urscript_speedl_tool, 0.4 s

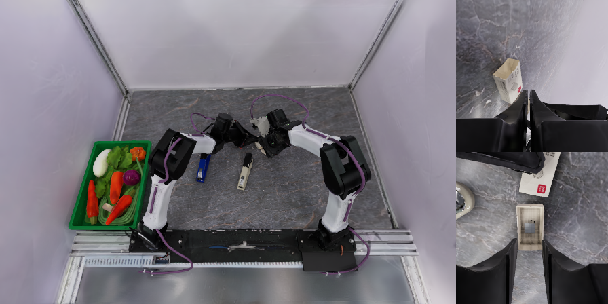R 150 928 521, -28 91 31, 73 -1 68, 27. L 88 919 587, 75 48 45, 42 -88 23, 0. Camera 963, -3 87 49, 100 3 0

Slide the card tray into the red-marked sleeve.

speedl(in_tool([0.000, 0.001, 0.013, -0.01, 0.00, 0.00]), a=5) # right
rq_move(175) # right
speedl(in_tool([-0.001, -0.004, 0.003, 0.00, 0.00, -0.01]), a=5) # left
rq_move(255) # left
